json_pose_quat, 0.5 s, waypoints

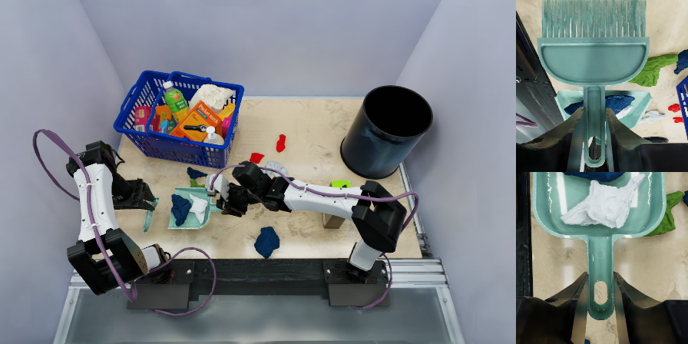R 176 110 133, 4 79 -61, 100 -4 2, 26. L 171 328 174, 1 -11 -99, 100 -1 1, 21. Camera -163 9 978, 48 -1 -88, 0 -100 1
{"right": {"position": [0.176, 0.110, 0.133], "rotation": [0.303, -0.642, -0.625, -0.325], "gripper": 0.026}, "left": {"position": [0.171, 0.328, 0.174], "rotation": [0.040, 0.708, 0.704, -0.036], "gripper": 0.021}}

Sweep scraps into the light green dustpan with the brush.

{"right": {"position": [0.173, 0.044, 0.161], "rotation": [0.284, -0.692, -0.570, -0.339], "gripper": 0.000}, "left": {"position": [0.177, 0.332, 0.186], "rotation": [0.034, 0.742, 0.669, 0.015], "gripper": 0.000}}
